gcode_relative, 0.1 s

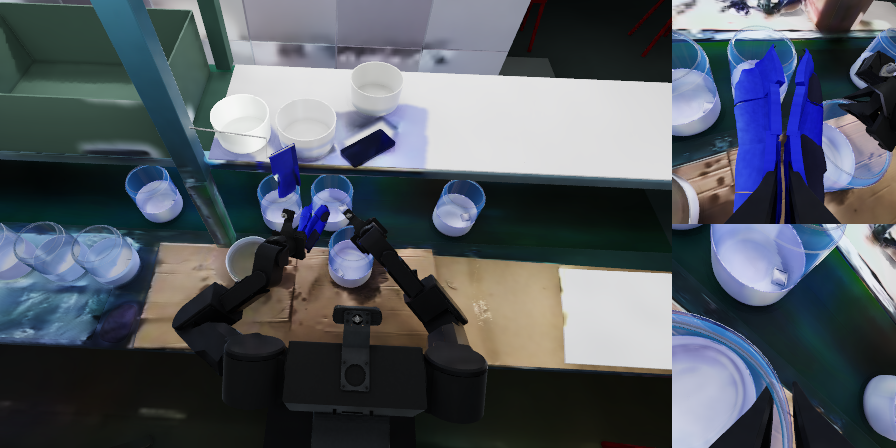R 501 -36 187, 66 9 -75, 58 -69 43, 14. L 415 150 285, 73 -39 -57, -32 -92 22, 8. Camera -146 40 1254, 53 2 -85, 5 -100 2

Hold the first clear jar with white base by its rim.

T1 G91 G1 X0.1 Y0.4 Z0.6 A0.0 B0.0 C0.0 S0.0
T2 G91 G1 X-0.1 Y-0.3 Z-0.3 A0.0 B0.0 C0.0 S0.0
